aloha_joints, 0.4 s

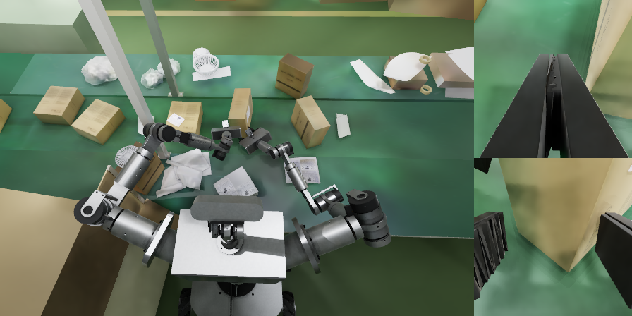R joints 134 -99 -91 -67 12 46 -12, 580 -28 83, 72 45 -53, 59 -80 13, 63. L joints -15 93 44 -67 -69 51 -123, 602 73 92, 72 10 -69, 15 -99 1, 0. Camera -190 -36 1198, 48 3 -87, 4 -100 -2
[-0.257, 1.624, 0.765, -1.168, -1.205, 0.898, -2.152, 0.00, 2.344, -1.736, -1.590, -1.165, 0.213, 0.803, -0.214, 0.87]

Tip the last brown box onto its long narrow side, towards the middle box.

[-0.263, 1.617, 0.763, -1.187, -1.206, 0.900, -2.159, 0.00, 2.332, -1.681, -1.649, -1.199, 0.251, 0.808, -0.173, 0.85]
